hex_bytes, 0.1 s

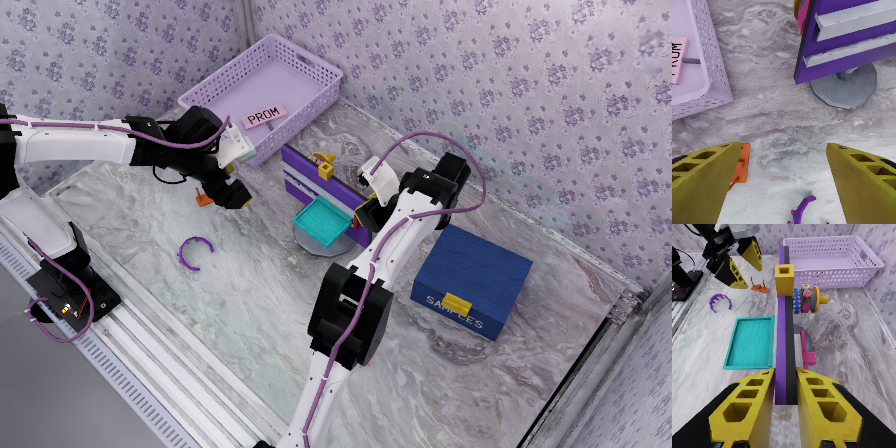R 53 880 642, -58 62 52, 67 1 74, 18. L -211 945 750, 50 82 26, 50 -4 -86, 82. Camera 1057, 0 82 57, 100 1 0

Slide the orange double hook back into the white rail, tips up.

800800800800800800CF27FB7907E382F7376271A7
